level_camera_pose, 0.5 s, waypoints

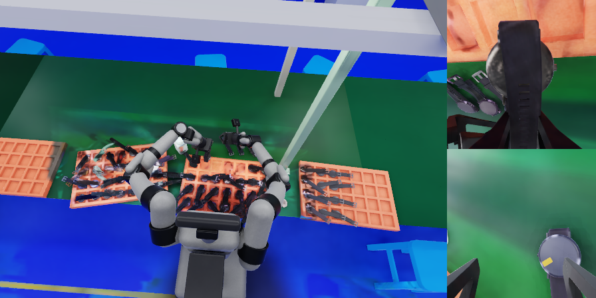R 38 1222 710, -59 66 47, 80 51 31, 66. L -57 1174 606, 35 93 10, -90 30 33, 20. Camera 1303, 2 89 46, 100 -2 0
R510806427441566547580551531066 L486793402535593510410530533020

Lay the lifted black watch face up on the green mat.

R512800422420546539556580521066 L489786403563577510423560520005
